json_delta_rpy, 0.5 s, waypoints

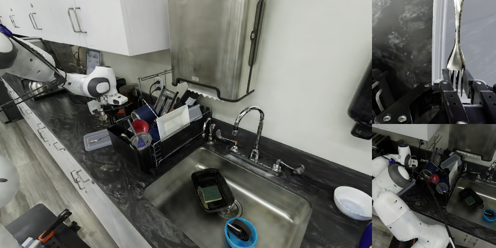R 585 328 55, -10 -2 -100, 47 88 -6, 22. Camera 71 -457 597, 73 46 -51, 52 -85 -2

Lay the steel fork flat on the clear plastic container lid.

{"arm": {"position": {"x": 24.0, "y": 5.6, "z": 2.0}, "rotation": {"roll": 0.7, "pitch": -1.3, "yaw": 0.8}, "grip": 0.00}}
